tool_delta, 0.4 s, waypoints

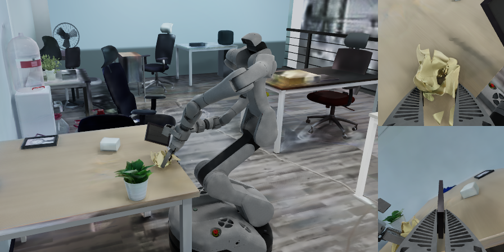R -116 739 1923, -86 0 -52, -45 50 74, 15. L -124 823 1675, -41 90 15, 35 0 94, 80. Base. Camera 846, 0 34 94, 100 0 0

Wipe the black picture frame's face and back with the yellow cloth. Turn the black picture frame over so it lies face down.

R498497500500500571485 L500500500500500500497 B500500500
